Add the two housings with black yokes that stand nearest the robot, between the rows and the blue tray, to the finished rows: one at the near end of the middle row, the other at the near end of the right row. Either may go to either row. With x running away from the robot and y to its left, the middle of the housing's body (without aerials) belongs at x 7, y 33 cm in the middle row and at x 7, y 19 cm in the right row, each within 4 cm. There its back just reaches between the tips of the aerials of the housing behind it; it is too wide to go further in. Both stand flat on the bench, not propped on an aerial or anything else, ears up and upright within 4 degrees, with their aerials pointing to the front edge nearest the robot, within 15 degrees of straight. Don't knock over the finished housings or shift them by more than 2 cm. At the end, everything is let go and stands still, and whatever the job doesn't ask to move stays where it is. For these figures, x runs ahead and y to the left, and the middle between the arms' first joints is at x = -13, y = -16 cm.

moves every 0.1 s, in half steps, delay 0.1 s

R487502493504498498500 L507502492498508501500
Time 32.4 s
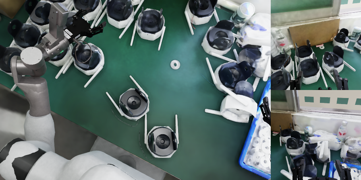C578 R618683281520527594598501479071e565701158 L472685358567528569572500431071e421710243

R477504487505496497500 L513506486499514503500
R461512476508492498500 L518512479498522505500
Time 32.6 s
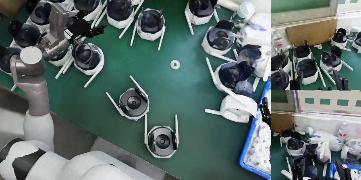C578 R616683281519525595598500480071e564701157 L474685356569528566569500428071e420710244

R451514470512490498500 L525516470496530505500
R444522465512492500500 L526518468497534506500
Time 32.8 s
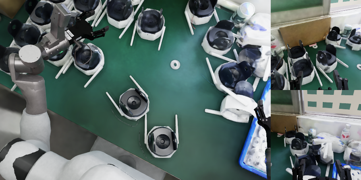C578 R612683279516520597599499484071e559701153 L476686353575530559562500422071e416708245

R440522462512490500500 L527520467497534506500
R438522461512490500500 L528520464495536507500
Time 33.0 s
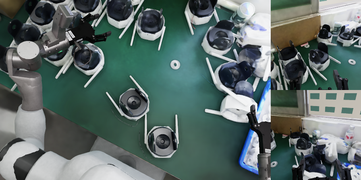C578 R606684275513515598599500487071e552700148 L479687350581532549552500414071e412707248

R439524460512492500500 L530520463495538507500
R438524461512492500500 L528518464499536507500e441462537
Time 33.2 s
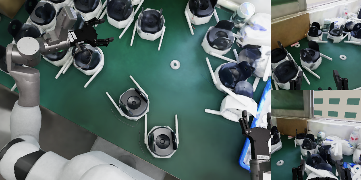C578 R600686272509510599600500491071e545698144 L483689345586534537539500408071e407704251

R438526461509490500500 L528518464499536507500e437454539
R436524462507490501500 L524526461497538511500
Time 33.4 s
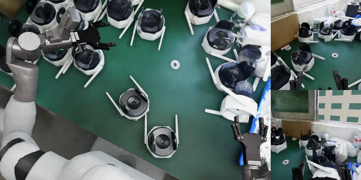C578 R594687268506505600600499494071e537695140 L486690341590535525526500404071e402701255

R437524464505492502500 L526522460498538508500
R437524464505492502500 L527516462499536507500
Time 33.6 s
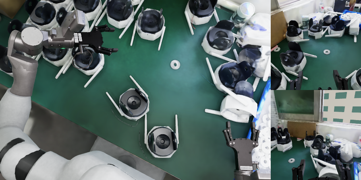C578 R587689264503501600600499497071e532692137 L489692337592539512512500401071e398697259

R437524464505494502500 L526516460499536507500e462448551
R439526463504494503500e470446462 L523514460501538506500e461442553
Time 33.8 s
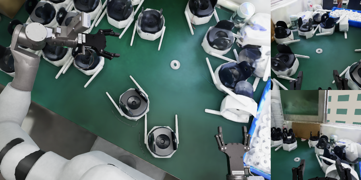C578 R581691260500499600600499500071e526688135 L492693332592540499499500400071e396693264

R437526464502494504500e483440457 L519524460500538509500
R437530464499494503500 L523520460501538506500
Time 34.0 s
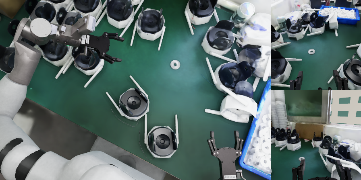C578 R575692257498496600600499502071e523683131 L494695328590542486485500401071e393688269

R437530464499494503500 L523516460503536505500e496456555
R439528463499494503500e486444471 L522514461503536505500e485434561
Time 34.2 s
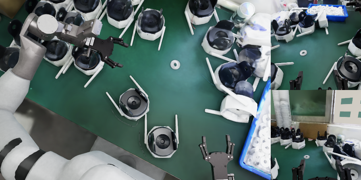C578 R568695253496496600600499504071e521677128 L497697323586543474471500404071e393685274

R439528463e496440468 L515520460502538508500
R436532462496496502500 L516520459502538508500
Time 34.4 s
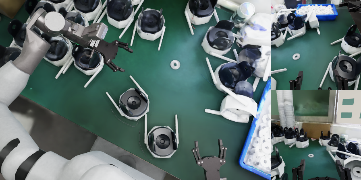C578 R562697250494495600600499506071e519672126 L499698318581545463458501409071e392679280

R440530465495496503500 L515518462503534505500
R464520476 L506512478503522505500
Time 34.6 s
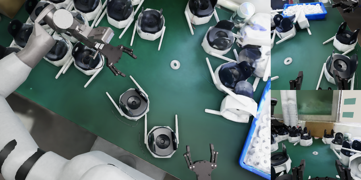C578 R556699246493496600600499507071e517667124 L501700314575546453446501416071e393673286

R471516480e511468483 L504510482503518505500e509454534
R466516480498498501500e515468482 L506508478502520504500
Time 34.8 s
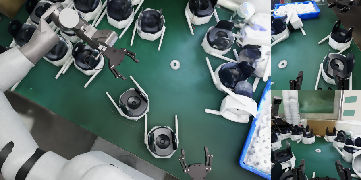C578 R553701244493496600600499507071e516664123 L502701311571547447440500420071e394668290

R462518480495496503500 L506510478502518504500
R473514485 L505508484501516502500
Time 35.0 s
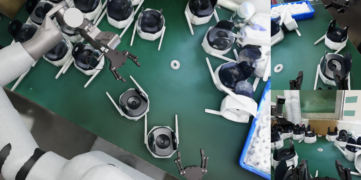C578 R549702242491497600600499509071e517661121 L502702309566548443435500424071e396664294

R480510488 L506506485501514502500
R485510490e511484491 L503506489501510502500
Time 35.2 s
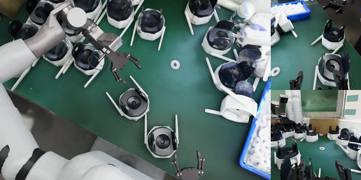C578 R547703241491498600600500509071e516659121 L503702307563549439431500428071e397661296

R486508492497500499500e517484489 L503502489501508502500
R484508491 L502504492501508502500
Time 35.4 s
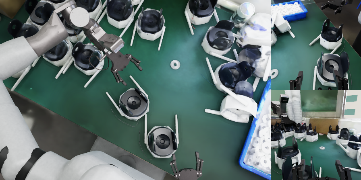C578 R546704240492498600600500508071e517658121 L503703306561549438428500430071e398659297

R486504492 L504502491500508500500
R489504492498500501500 L504504491500508500500
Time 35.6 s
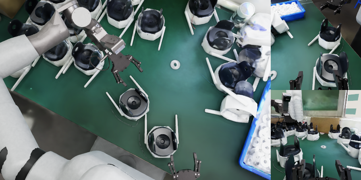C578 R544705239491499600600499509071e517656120 L504703305559549436426500432071e399657299

R489508492 L504502491501508502500
R493504495e514492492 L503502496
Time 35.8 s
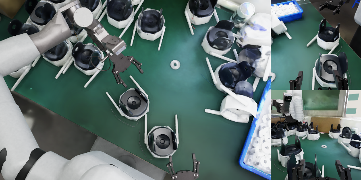C578 R543705239491499600600499509071e517656120 L504704304557550434425500434071e400656300

R497504499e517496493
R495502498
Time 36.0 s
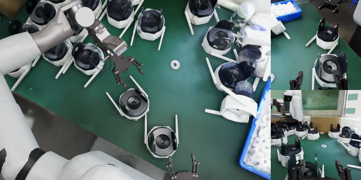C578 R543705238492500600600499508071e518655119 L504704304556550434424500435071e401655300

hold
hold
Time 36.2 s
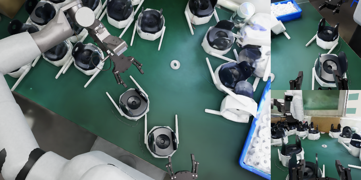C578 R542705238491500600600500509071e518655119 L504704304556550434424500435071e401655300

hold
R496510514498500501470 L507512487500498500470
R495520528498500501470 L514526476500498500470
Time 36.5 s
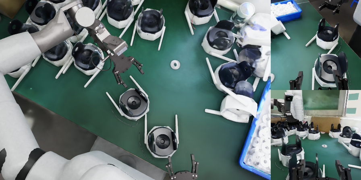C578 R542706239491500600600500509065e518655119 L505704304556550434424500435065e401655300

R495524544503502501481 L518542463500500500481
R495530553 L524550457
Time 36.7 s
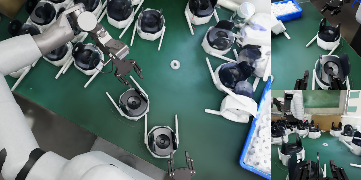C578 R541709242491501600600500509042e517659121 L506707301557550435425501434043e401656300

R496522543e518548513 L519540460
R499516535e526536506 L516532466498500501500e507498505
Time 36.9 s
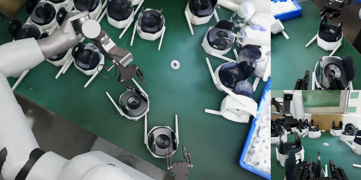C578 R541712247492500600600500508041e517665123 L509712297557550435425501434042e402657300

R492520534500500500500 L516532471e507496505
R496510523500502500460 L507520480498500501460
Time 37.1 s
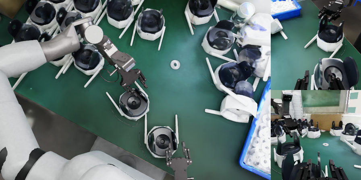C578 R540714250492500600600500508041e519668123 L511715295558550435425501434042e402658301

R500500509502502499460e507508501 L502506492500500500460
R501498502500500500474e510502497 L501500497500500500473
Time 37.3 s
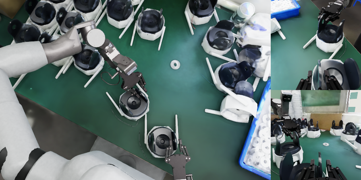C578 R540715252493500600600500507019e519670124 L511716293557550435425500434020e403658301

R498500501500498500489 L499500498500500500490
R498500501500498500489 L499502498500500500490
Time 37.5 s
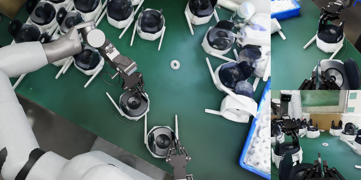C578 R540715252493500600600500507011e520670124 L511716293557550435425501434011e403658301

R498500501500500500489 L499502498500500500490
R501500502 L499482498
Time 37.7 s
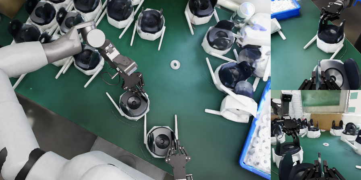C578 R540715252492500600600500508011e520670124 L512716293557550435425501434011e403657301

L499462498
R503492501e518496492 L500450504500496500490
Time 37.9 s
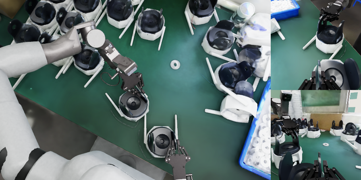C578 R540715252493500600600500507011e520670124 L511715292557550435425500434011e402657301

R503488501e522494490 L499456507502492499490
R497484499 L498464505502492499490
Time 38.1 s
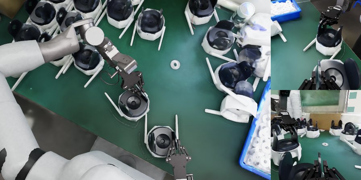C578 R540714252493501600600500507011e521670124 L511710292558550436426499433011e401655300

R496486500 L499470503501494497490
R498490501 L500480504
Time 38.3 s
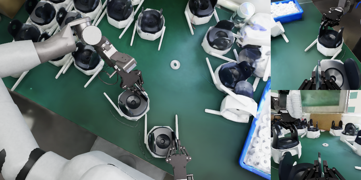C578 R540713252493501600600500507011e522669123 L511707293560550437428499431011e399654299

R500494500 L497488506502484499490
R500494500 L492488507500474500490
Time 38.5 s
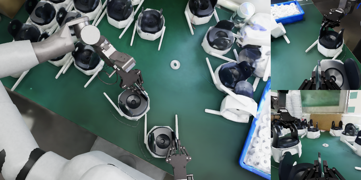C578 R540713252493501600600500507011e522669123 L511706293562550439430500429011e397653298

R500496500 L489492501500482500490
R500496500e511500496 L489496501500480500490
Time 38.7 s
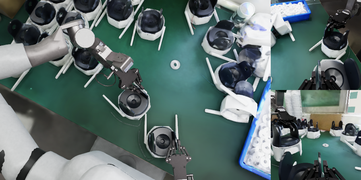C578 R540713252493501600600500507011e522669123 L510705294567550445436500423011e393652295

Re513500495 L490494503500472500490
R496498500 L489496501500480500490
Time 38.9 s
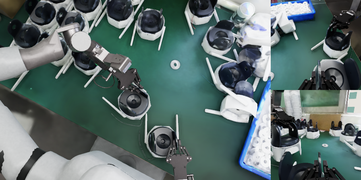C578 R540712252493501600600500507011e523669122 L510704294571550451443500418011e390650293

L490498499500484500490
L492498502500482500490
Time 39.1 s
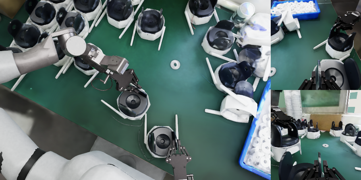C578 R540712252493500600600500507011e524669122 L509704294575550456449500414011e386649290

L493500499500490500490
hold
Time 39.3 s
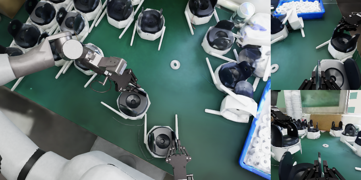C578 R540712252493500600600500507011e524669122 L508704295577550460454500411011e384648288

hold
hold
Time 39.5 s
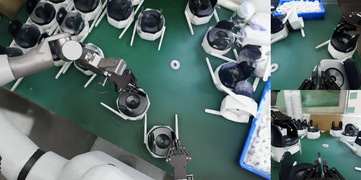C578 R540712252493500600600500507011e524668122 L508704294577550461455500411011e384648287

hold
Le494524489
Le493552479
Le494566473
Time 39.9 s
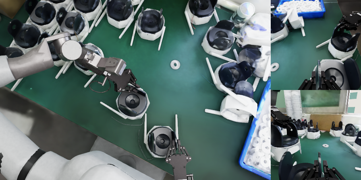C578 R540712252493500600600500507011e524668122 L507704295577551461455501411011e384651286

L500502496e499572469
L494508497e501578465
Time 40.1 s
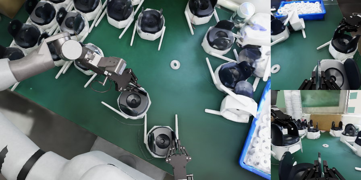C578 R540712252493500600600500507011e524668122 L508703295578549461455502411011e384656285

L491512496e506586460
L489516497496498505490e511596453
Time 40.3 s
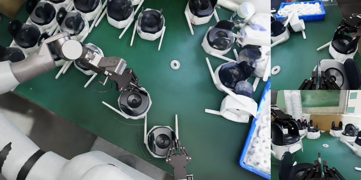C578 R540712252493500600600500507011e524668122 L509702295578549461454502411011e384660283

L490510503e517610445
L492506507e525622438
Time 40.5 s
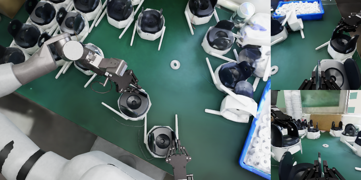C578 R540712252493500600600500507011e524668122 L509703294577550460453501412011e385664282

L491504509498494501490e534626433
L489504513497492499490e538622429
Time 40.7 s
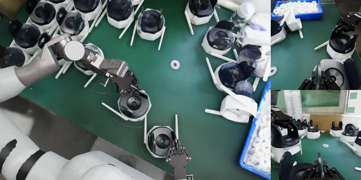C578 R540712252493500600600500507011e524668122 L509703293576550459451502413011e387671280

L486504517496490500490e538606431
L483504519494488501490
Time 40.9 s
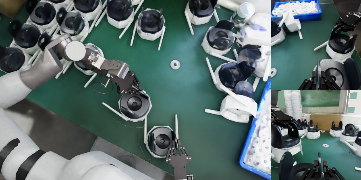C578 R540712252493500600600500507011e524668122 L509703292576550458450502413011e389678277

L486504517496488500490
L482510517497490504490
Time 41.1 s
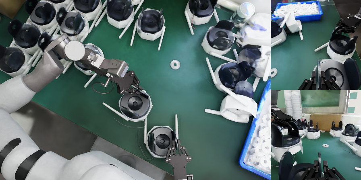C578 R540712252493500600600500507011e524668122 L510703293577549459452502413011e391683274

L483512514497492504490
L483512514497492504490
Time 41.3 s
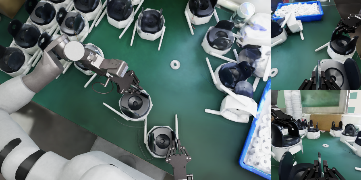C578 R540712252493500600600500507011e524668122 L510702293577549459452502412011e391683274

L483512514497492504490
L486504517499492503490
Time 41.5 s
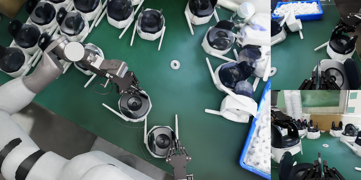C578 R540712252493500600600500507011e524668122 L509704293577549459452501412011e392684273

L490498515
L495498507
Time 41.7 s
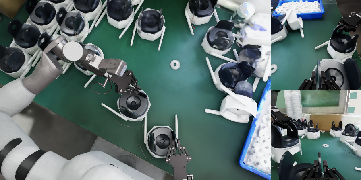C578 R540712252493500600600500507011e524668122 L508704294577550460454500411011e392685272

L497500504
hold
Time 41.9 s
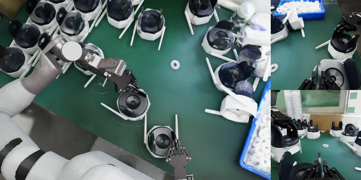C578 R540712252493500600600500507011e524668122 L508704294577550461455500411011e391685271

hold
hold
